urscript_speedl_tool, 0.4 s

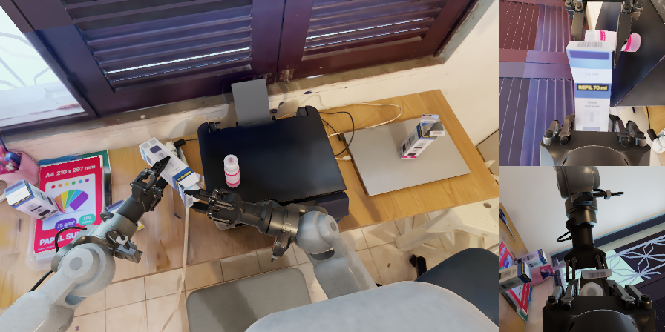R -139 681 247, -97 -13 22, 19 -94 29, 40. L -198 692 334, 41 24 88, -6 97 -24, 50. Camera 985, 0 90 43, 100 0 0

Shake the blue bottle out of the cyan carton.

speedl(in_tool([-0.024, -0.002, -0.016, 0.00, 0.00, 0.00]), a=5) # right
rq_move(141) # right
speedl(in_tool([0.000, 0.000, 0.000, 0.00, 0.00, 0.00]), a=5) # left
rq_move(126) # left
